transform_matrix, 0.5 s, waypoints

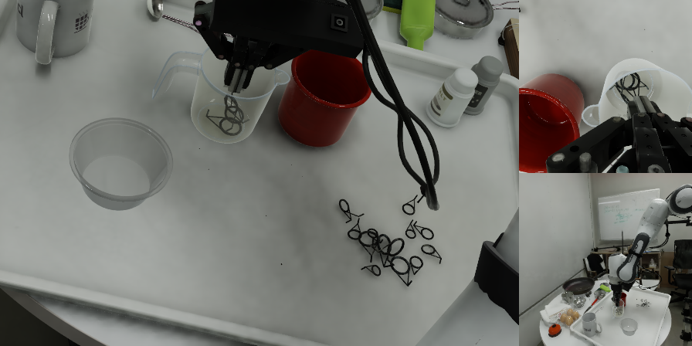R 552 127 74, -1 0 -100, -14 99 0, 2. Camera -93 177 705, 64 -11 -76, 14 -95 26
matrix: -0.990 -0.140 -0.009 0.552 -0.140 0.990 -0.004 0.127 0.009 -0.002 -1.000 0.074; gripper: 0.002

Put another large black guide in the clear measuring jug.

matrix: -0.991 -0.131 -0.002 0.552 -0.131 0.991 0.000 0.128 0.002 0.000 -1.000 0.073; gripper: 0.000
